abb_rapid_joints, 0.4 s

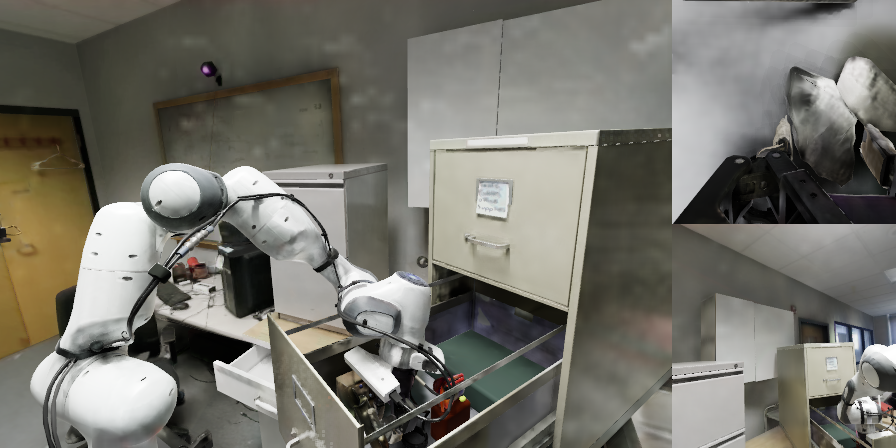R joints 11 20 -51 -128 20 129 -28, 385 -311 165, -12 11 -99, 44 90 5, 58. Camera -155 -573 764, 80 55 -23, 56 -83 -5
MoveAbsJ [11.3,19.6,-51.0,-128.0,20.0,129.4,-27.6], vmax, fine, tool0;
g_MoveTo 57.9;

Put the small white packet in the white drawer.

MoveAbsJ [9.8,19.9,-49.7,-129.1,21.9,131.8,-29.7], vmax, fine, tool0;
